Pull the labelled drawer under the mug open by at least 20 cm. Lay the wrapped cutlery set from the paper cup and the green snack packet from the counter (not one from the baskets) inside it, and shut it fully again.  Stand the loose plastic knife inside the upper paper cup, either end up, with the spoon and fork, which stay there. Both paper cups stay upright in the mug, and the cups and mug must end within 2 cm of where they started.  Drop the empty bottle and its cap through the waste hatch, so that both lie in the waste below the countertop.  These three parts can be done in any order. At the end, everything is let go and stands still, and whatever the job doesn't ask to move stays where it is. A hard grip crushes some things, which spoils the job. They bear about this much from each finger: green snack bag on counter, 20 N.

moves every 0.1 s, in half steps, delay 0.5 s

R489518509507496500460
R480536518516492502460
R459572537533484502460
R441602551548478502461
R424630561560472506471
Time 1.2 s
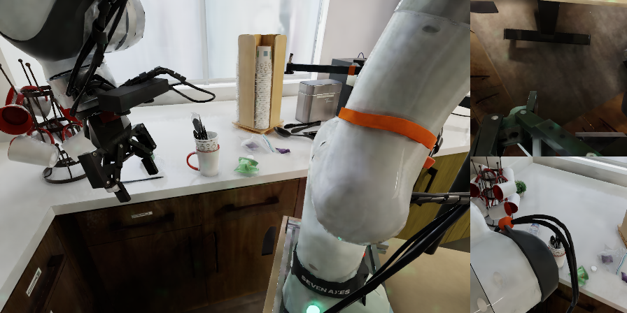C529 R457570344531595491475499403088e546466326

R413646565563466509480
R411650564563464511490
R414646561559464513500
R417636556553464516500
R420628553549464518500
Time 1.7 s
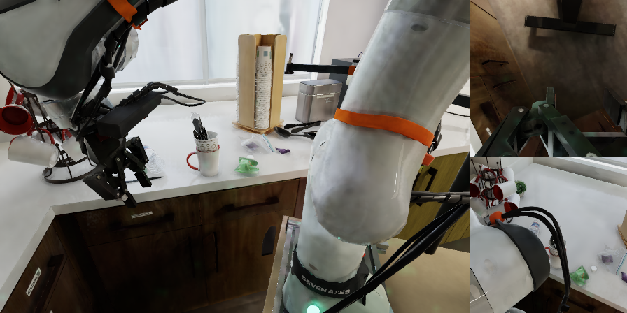C529 R450582351528595514485519403046e538466327

R427610546540466519500
R432596539534470517500
R436582540528474516500
R439572540524476515500
R439574547524478515500
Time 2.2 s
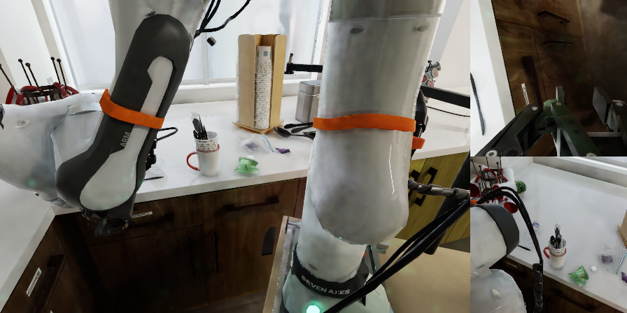C529 R437607364511582556505556417036e516471332

R440578553521478515500
R444580560519482514500
R447580566516486512500
R455564559513492507500
R460548548508496506500
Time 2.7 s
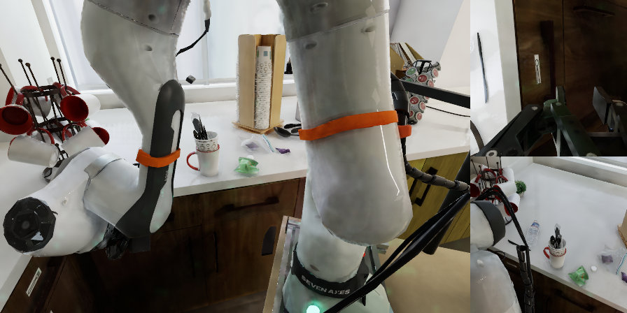C529 R428623371492570571514571431036e499479336

R468528531506498505500
R474512518505498504500
R479502512505498504500
R483498510505498504500
R486496509505498504500
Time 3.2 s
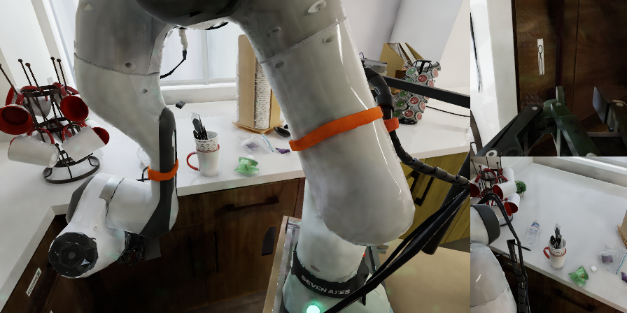C529 R423635380483564575516577438036e488488339

R487496508
R490498507
R492500504
R496502502
hold
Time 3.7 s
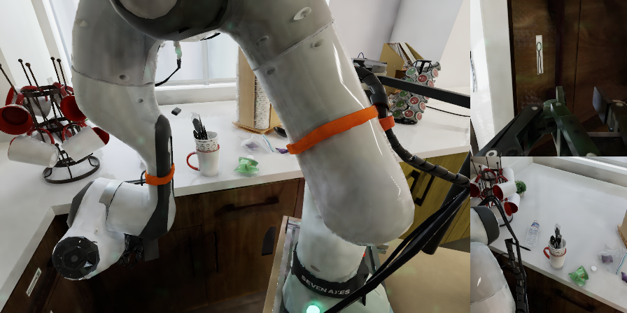C529 R421638383482563576516578439036e485491340

hold
hold
hold
hold
R499512519
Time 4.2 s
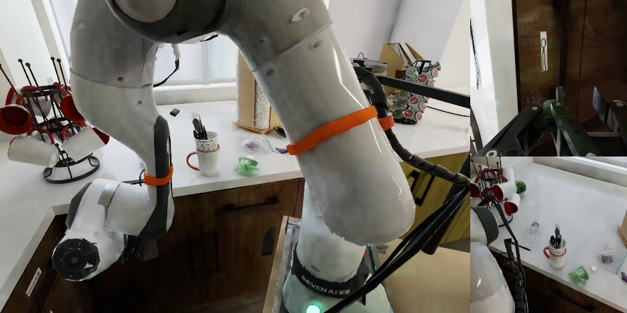C529 R419638384481561576516579441036e484492340

R497524538
R494552570
R492576593
R487590599493502500500
R486594598493502500500
R481584580492502501500
R480574562492500501500
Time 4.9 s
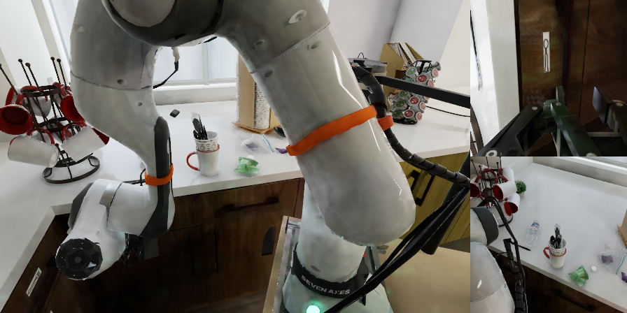C529 R419638387480560577516580442036e483494341

R479558542492500501500
R482548531493500500500
R485532517493500500500
R490522507493500500500
R494514501493500500500
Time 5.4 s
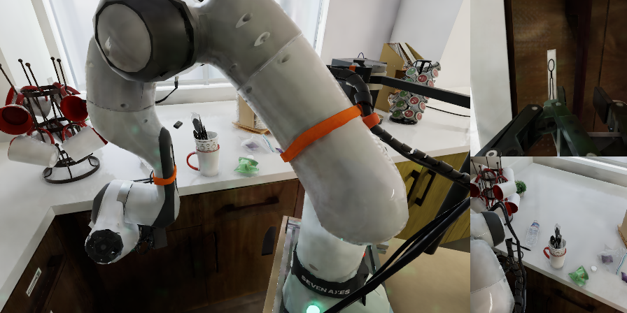C529 R418651405481559578515580443036e477504348

R497510498493500500500
R500508497493500500500
R501506498494500498500
R500504500
hold
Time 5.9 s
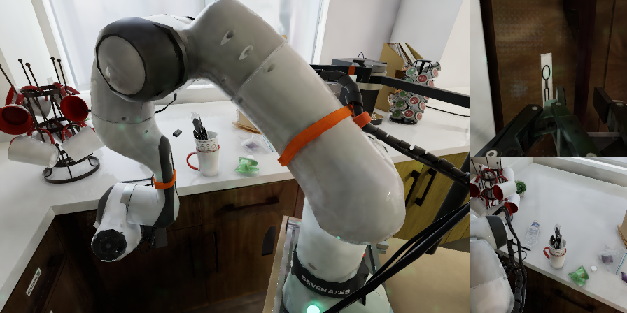C529 R416657410481559578515580442036e474511352

hold
hold
hold
hold
R501500498500500500464
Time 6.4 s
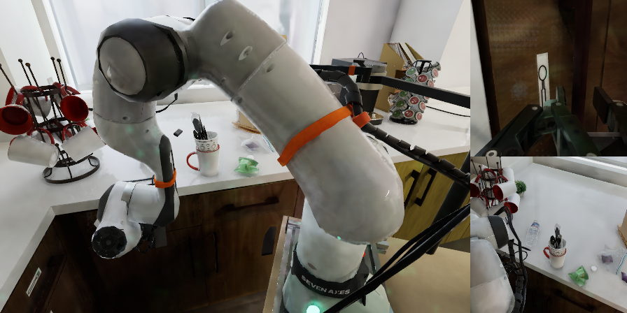C529 R416658410481562576514579440036e475511352

R502500501500500500464
R502500501500500500467
R502500501500500500477
R502502497500500500485
R502502497500500500485
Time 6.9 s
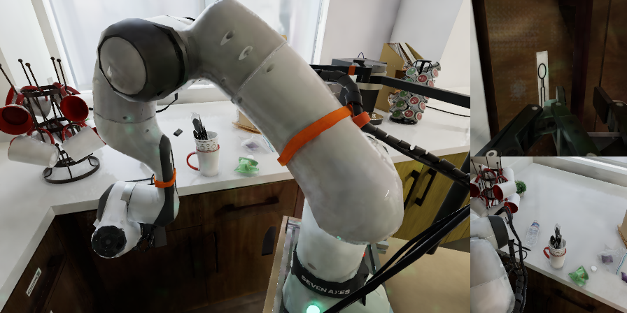C529 R415658410480562576515578440032e475511353

R504502498500500500485
hold
R502502497
R502502497
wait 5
R507502480
R513502462
R520502428
R528502397
R539502358
R546502331
R551502314
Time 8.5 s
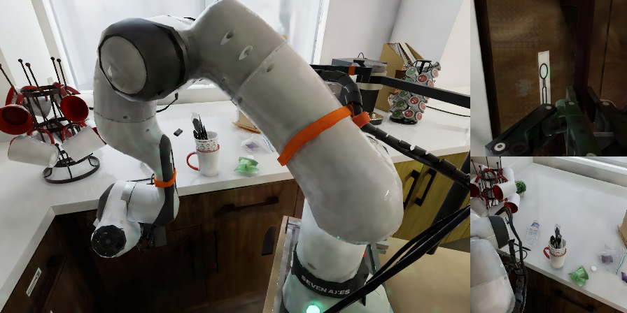C529 R415657410481562576515579440015e475510352

R553502308
R551502310
R550502316
R547502326
R544502337
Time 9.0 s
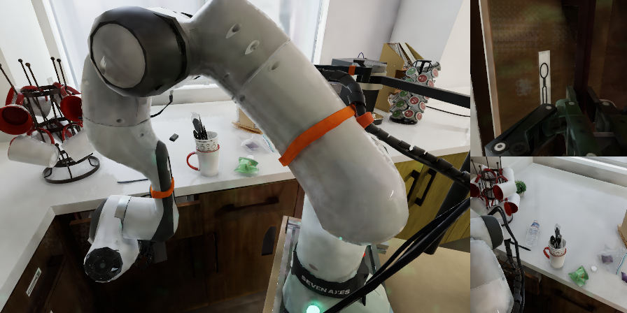C529 R420657391481560577516580442014e474508345

R537502361
R530502384
R521502416
R515502442
R509502467
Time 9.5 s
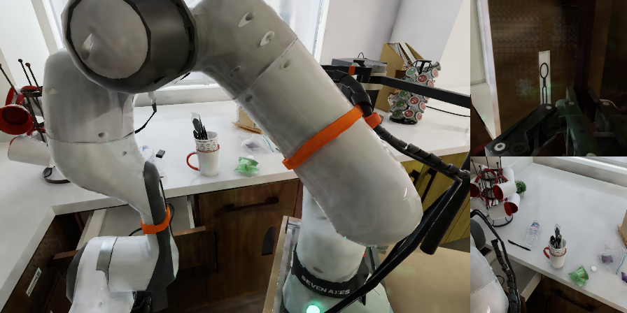C529 R428657363481560577516580442014e474505334

R505502484
R503502490
R501502491
R501502491
R501502491
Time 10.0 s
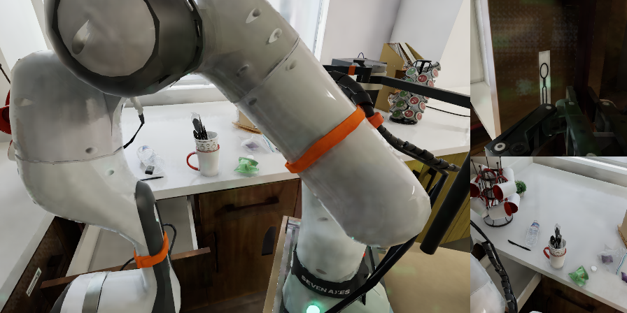C529 R433657345480561576516579441015e474505325

R501502491
R503502492
R502502494
R502502494499504502517
R502502494499504502517
R502502494499504502517
R498498499500504503509
R494496505
R494494508
R493494510
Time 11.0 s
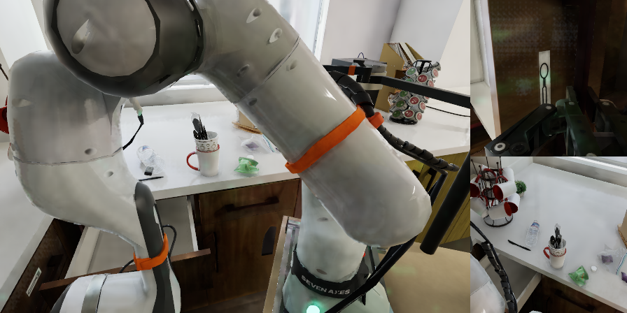C529 R433657344480562576517579441019e474505325

R496496509
R499496509
R499498504
hold
R505484486
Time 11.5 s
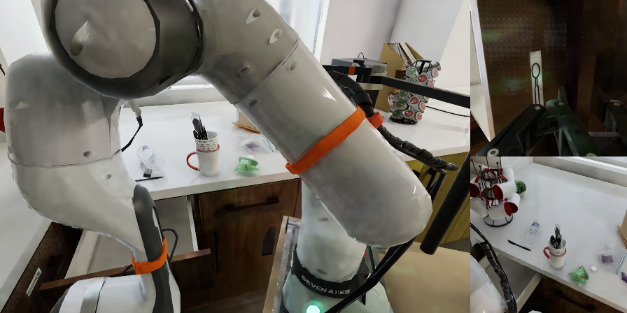C529 R433658342481562576515578439031e473505324

R510470473
R522440466496502499500
R531410463493504500500
R547374497487508501500
R562348530480512500500
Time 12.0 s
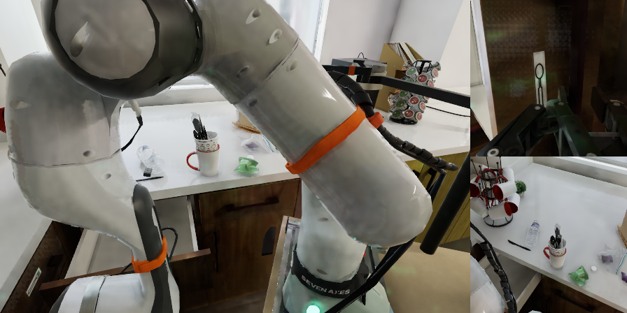C529 R433658343481562576514578440031e474505324

R571342576472516502500
R579340609468518504500
R584346630468518507500
R587352635470518508500
R590358632470518510500
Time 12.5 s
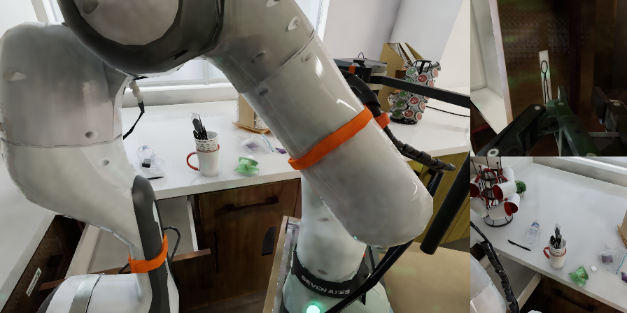C529 R436649338484565575510576436031e480497324

R589362626471518513500
R587366622471516519500
R585370621475516521500
R586374619475514524500
R586378617477514525500
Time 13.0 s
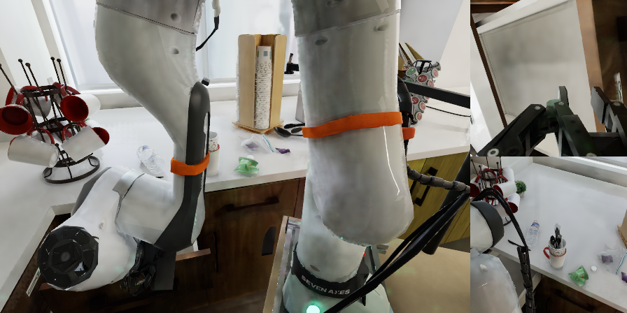C529 R446622360492579561494561421031e512473332

R583382614477512528500
R581384613480512530500
R578388611482510531500
R576390610484510533500
R572394609483508534500
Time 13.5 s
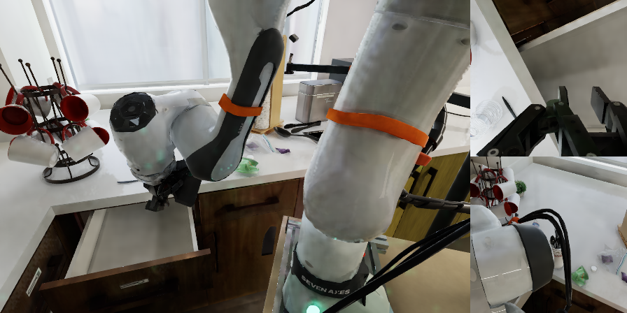C529 R458600386490587547473543414031e544466329

R566392610484508535500
R563392615485506534500
R560394618485506534500
R553404615487506532500
R545416612488506531500
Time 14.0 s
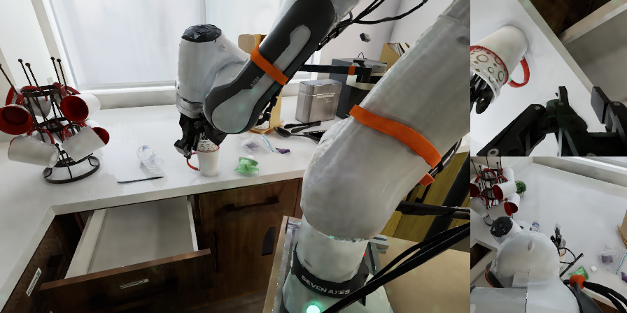C529 R471579411476589538455524414031e569470326

R527446599490504525500
R511470590491502519500
R496496564496500509500
R487512545
R487512528e483494534
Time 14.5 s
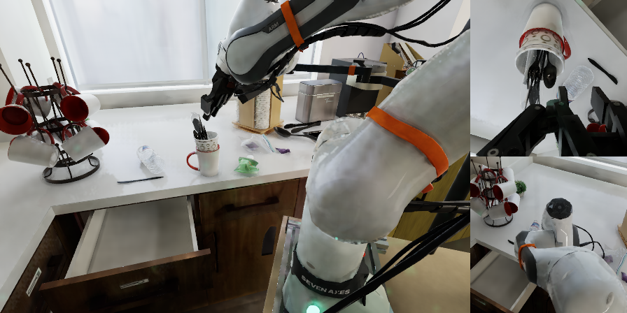C529 R482560434457584532443502418031e585477329

R492508521505496496500e485494521
R498502516505496496500
R502498514505496496500
R503496512505496496500
R503496512505496496500
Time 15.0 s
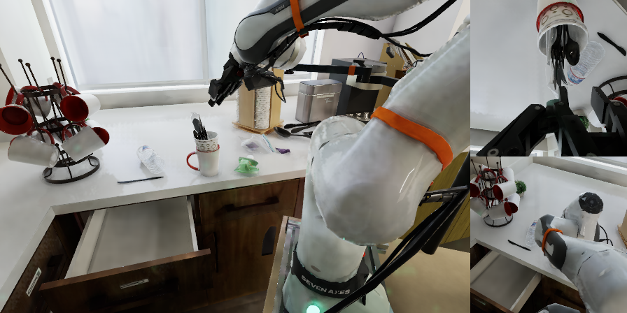C529 R483558445449581529441492420031e588479337

R503498510505496496500
R503500507505498496500
R502502504
hold
hold
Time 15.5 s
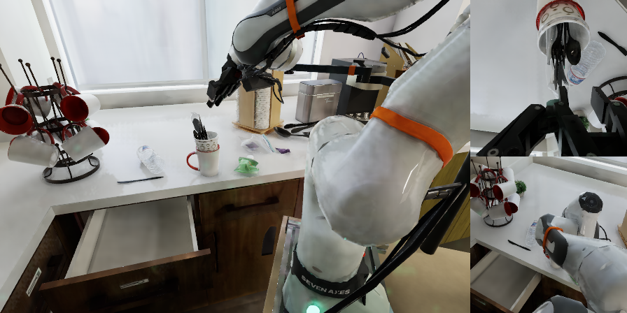C529 R482558446449581529441491420031e587479339

hold
hold
hold
R485514511500498500526
R468528524502496501526
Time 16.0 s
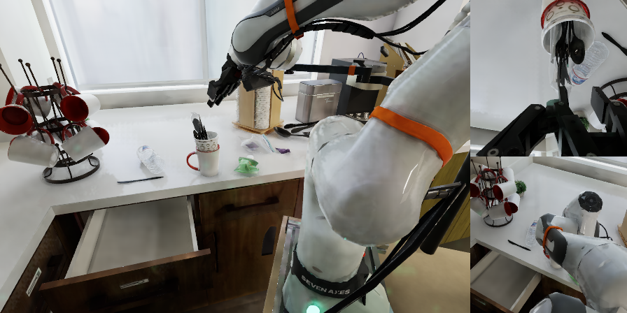C529 R482558447450581530442494419031e586479340

R446552540503496500523
R431570551501494498514
R434570551500496497505
R444562546
R457548538
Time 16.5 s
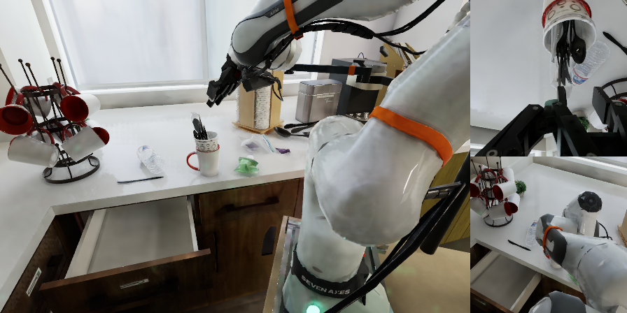C529 R481559448449581530443495418044e584478343

R468540531
R475534524
R479532519
R486522512
R493514507
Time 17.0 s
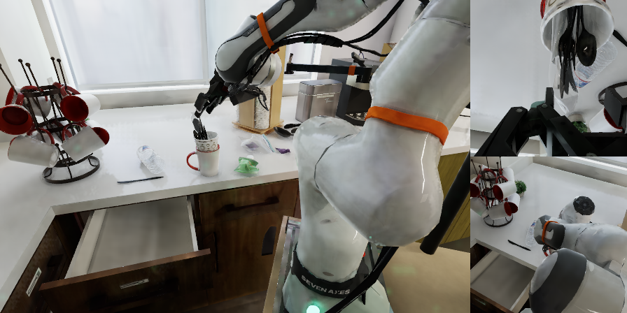C529 R470571455449581529445496416058e575477356

R496506502
R499504502
R498506499
R498506499
R498504499
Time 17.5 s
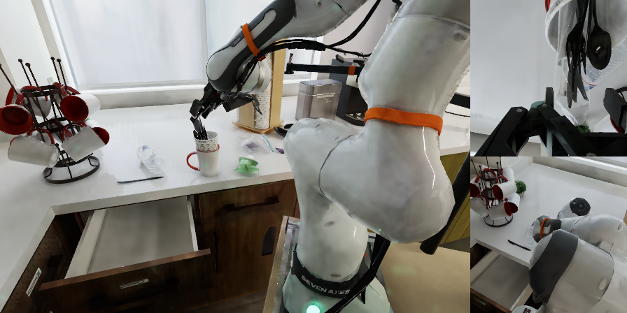C529 R467576458449581530445497416058e568477361

hold
hold
hold
hold
R500500500503500500460
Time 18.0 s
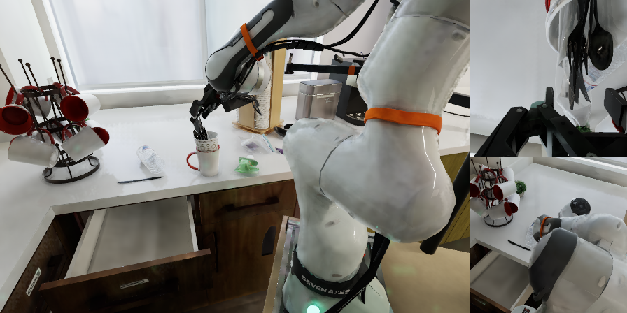C529 R467576458449581530445496417058e567477362

R500500500503500500460
R500500500500500500460
R500502497500500500460
R500502497500500500465
R500502497500500500474
